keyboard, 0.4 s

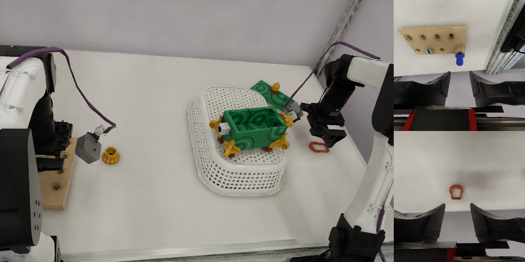R 511 678 708, 1 100 1, -9 -1 100, 68. L -227 598 428, -1 100 -1, 7 -1 -100, 53. Camera 731, 14 71 69, 98 -19 0

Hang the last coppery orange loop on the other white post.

R> d3 f4 w4 i1 e1 x1
